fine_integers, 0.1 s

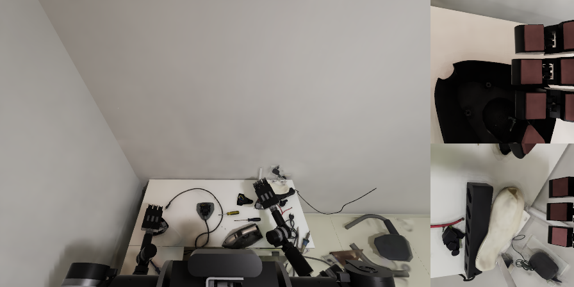R 621 -274 147, 41 72 -57, 89 -45 7, 66, tips -27 91 162, -18 158 184, -23 181 160, -21 200 131. L 477 439 43, 44 -60 -67, -69 -71 17, 7, tips -16 -101 153, -30 -102 124, -39 -124 103, -37 -142 78. Camera -51 12 1410, 68 2 -73, 1 -100 -2
62133,-27439,14697,-20648,-13174,-11402,6564,-2669,9082,16181,-1812,15830,18372,-2266,18146,15978,-2101,20019,13148,47687,43880,4337,23718,-8571,9376,691,-1557,-10133,15277,-2952,-10246,12449,-3863,-12370,10315,-3735,-14161,7761

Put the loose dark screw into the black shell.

62128,-27423,14718,-20646,-13177,-11400,6506,-2652,9083,16187,-1830,15808,18353,-2192,18222,16039,-2031,20096,13205,47593,42713,6280,23655,-8527,9387,1007,-1538,-10137,15274,-3076,-10706,12852,-3926,-12835,10691,-3788,-14594,8090
